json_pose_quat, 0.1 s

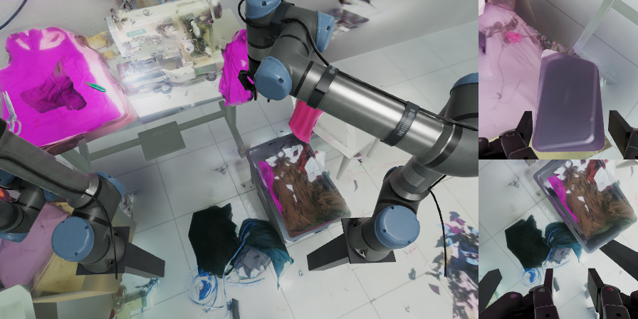R 377 -90 359, -3 -8 -100, -26 -96 9, 35. L 250 785 -59, 14 21 -97, 83 -56 0, 73. Camera -173 7 1049, 44 -2 -90, -4 -100 1
{"right": {"position": [0.377, -0.090, 0.359], "rotation": [0.042, 0.990, -0.131, -0.008], "gripper": 0.035}, "left": {"position": [0.250, 0.785, -0.059], "rotation": [0.059, -0.875, -0.467, -0.112], "gripper": 0.073}}

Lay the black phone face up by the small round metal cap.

{"left": {"position": [0.252, 0.744, -0.036], "rotation": [0.058, -0.883, -0.458, -0.082], "gripper": 0.033}}
